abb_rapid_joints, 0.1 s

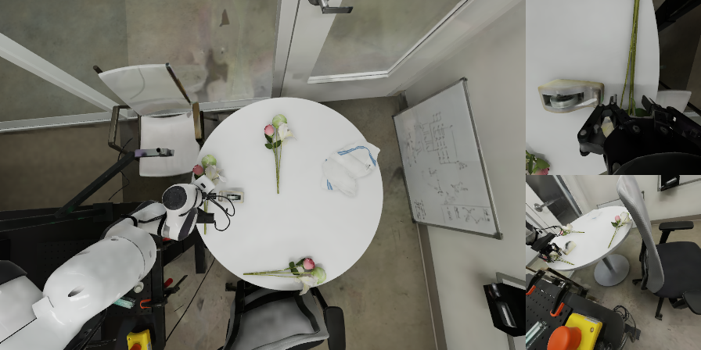R joints 23 43 8 -132 -42 172 -15, 358 285 27, -2 0 -100, -99 10 2, 60. Camera 622 292 961, 0 7 -100, 100 -8 0
MoveAbsJ [22.7,43.1,7.7,-132.2,-41.6,171.9,-14.8], vmax, fine, tool0;
g_MoveTo 60.2;

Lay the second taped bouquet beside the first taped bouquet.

MoveAbsJ [25.6,44.2,4.6,-132.0,-43.2,174.9,-12.8], vmax, fine, tool0;
